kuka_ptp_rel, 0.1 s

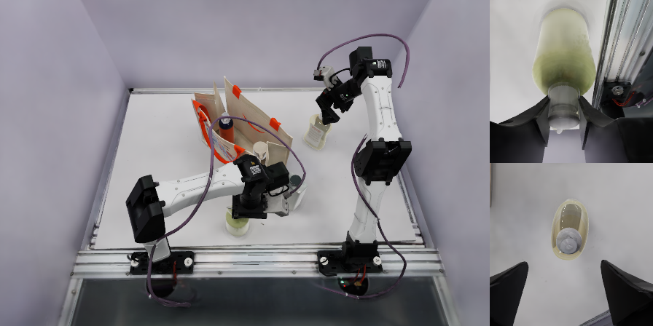R joints -1 128 141 -85 -24 -51, 463 -264 208, 27 41 -87, 82 -58 -1, 84. L joints -67 99 87 -80 0 25, 125 57 148, -2 1 -100, -100 2 2, 29. Camera -168 39 961, 50 0 -87, -1 -100 0

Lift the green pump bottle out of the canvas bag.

R: GRIP(84.1)
L: PTP_REL {A1 0.03, A2 0.07, A3 0.09, A4 -0.13, A5 0.17, A6 0.06}
L: GRIP(0.0)
